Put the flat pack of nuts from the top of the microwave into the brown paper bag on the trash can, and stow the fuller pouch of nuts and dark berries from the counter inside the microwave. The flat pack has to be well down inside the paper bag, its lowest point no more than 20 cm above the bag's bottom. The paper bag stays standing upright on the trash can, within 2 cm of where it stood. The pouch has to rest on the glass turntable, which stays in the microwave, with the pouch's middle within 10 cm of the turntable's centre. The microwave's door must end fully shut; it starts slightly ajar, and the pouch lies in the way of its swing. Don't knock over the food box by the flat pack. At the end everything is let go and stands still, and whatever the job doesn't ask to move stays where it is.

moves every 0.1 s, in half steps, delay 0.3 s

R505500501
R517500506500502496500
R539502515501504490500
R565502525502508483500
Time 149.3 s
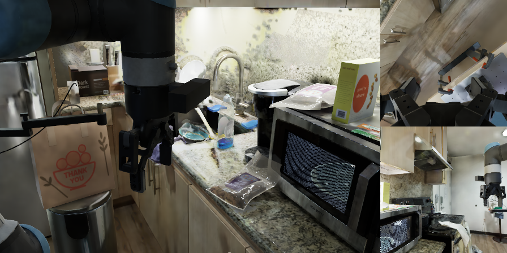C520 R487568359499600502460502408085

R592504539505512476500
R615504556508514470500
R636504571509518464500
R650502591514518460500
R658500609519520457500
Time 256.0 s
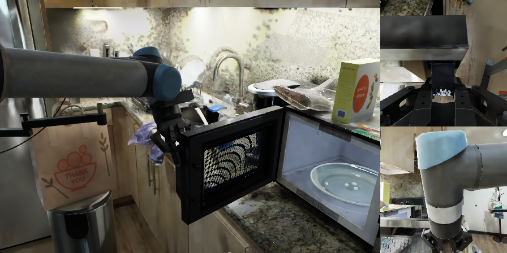C520 R499596429533585458421501439022

R491502512
R493502511
R493502511498504501490
R493502511
R493502508
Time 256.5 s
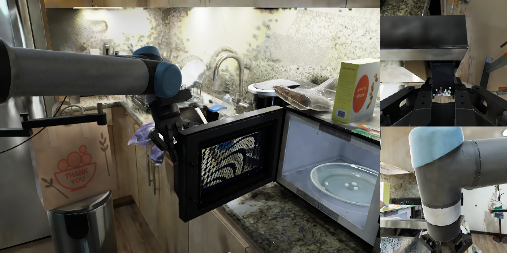C520 R497596432532585458419501441022

R493502508499504503490
R493502508
R493502508
R493502508
R495502507498502501490
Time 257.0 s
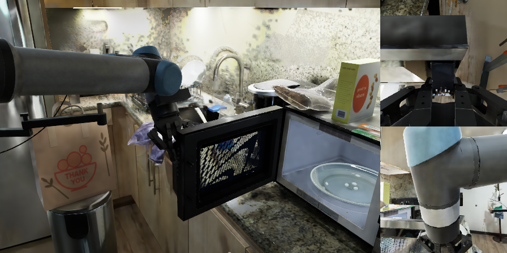C520 R496596433531585457418501443022

R495502507
R494502506498504501490
R494502506
R492502507
R494502506
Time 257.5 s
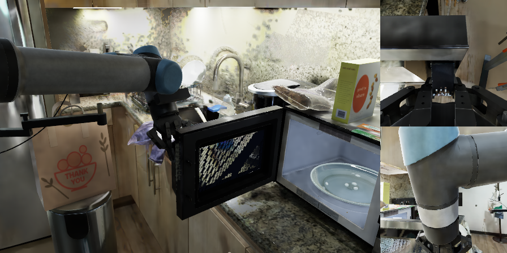C520 R496596434530585457417501444022

R496502505
R497502502
R497502502
hold
hold
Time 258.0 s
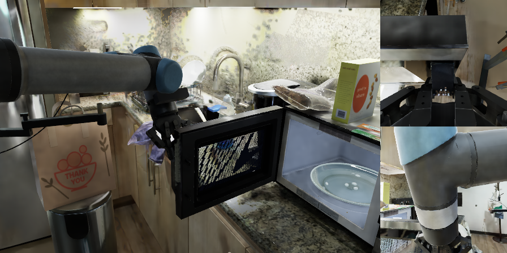C520 R495596435530585456416501445022

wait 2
R498502501499500503526
R498502501499500503526
R498502501499500503526
R497502499499500503526
R498500501499500503520
R500500500500500500505
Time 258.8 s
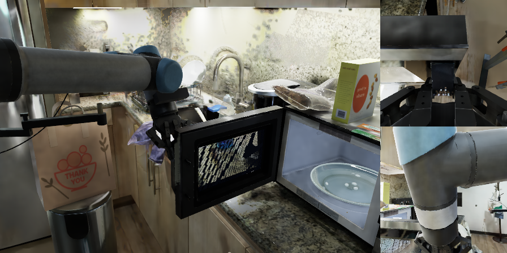C520 R495596435530585456416501445025

hold
hold
hold
hold
hold
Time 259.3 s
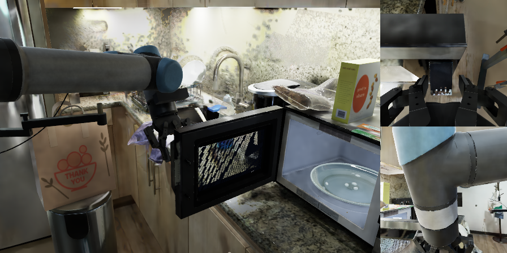C520 R495596435529585456416500445048

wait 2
R498490504
R494478506
R493468508
R493458511
R493454511
R491452512
R491452512
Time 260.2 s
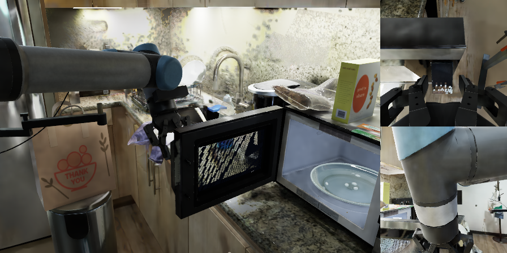C520 R495595436529585456416500445048

R491456512
R492456514
R492454514
R492454514
R492452514
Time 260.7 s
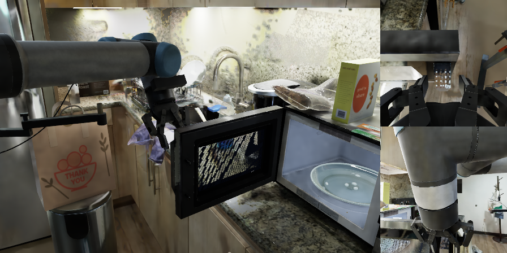C520 R493588437530585456416500445048

R492452514
R492452514
R491452512
R493456511
R494454510
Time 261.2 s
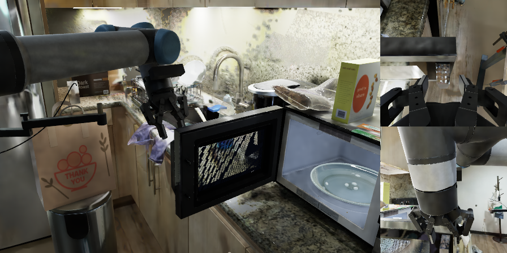C520 R492581439530585456416500445048

R496454509
R498452508
R500450507
R500450507
R500450507
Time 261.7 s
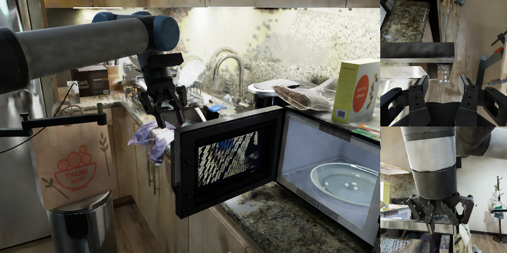C520 R492574441530585456416500445048

R500450507
R500454507
R500454504501500502516
R502454503501500502516
R504452502501500502516
